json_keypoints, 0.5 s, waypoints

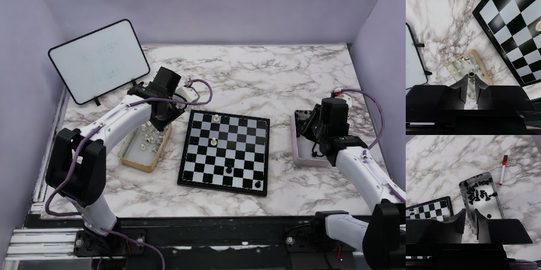R 319 -306 107, 75 -15 -65, -36 -91 -20, 26. L 348 162 100, 40 -12 -91, -74 -63 -24, 19. Camera -169 45 953, 48 -1 -88, -2 -100 1
{"right": {"points": [229.1, -288.3, 184.5, 326.8, -285.1, 111.2, 310.4, -327.2, 102.0]}, "left": {"points": [300.0, 176.8, 209.2, 334.0, 150.2, 95.5, 362.6, 174.7, 105.0]}}

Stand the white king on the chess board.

{"right": {"points": [171.0, -199.4, 176.3, 272.5, -194.0, 107.1, 272.7, -244.6, 124.0]}, "left": {"points": [292.3, 89.4, 231.2, 287.1, 56.2, 115.5, 296.5, 73.5, 111.9]}}
